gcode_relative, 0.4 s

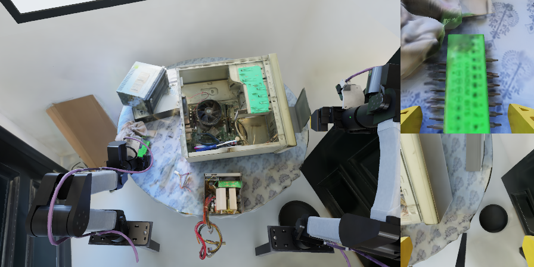R 279 -351 310, 46 3 -89, 2 -100 -2, 93. L 296 295 18, 69 -12 -72, -16 -99 0, 68. Camera -100 18 861, 52 3 -85, 3 -100 -1

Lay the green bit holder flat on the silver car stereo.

T2 G91 G1 X0.2 Y0.3 Z0.8 A-0.4 B-0.2 C0.4 S50.7
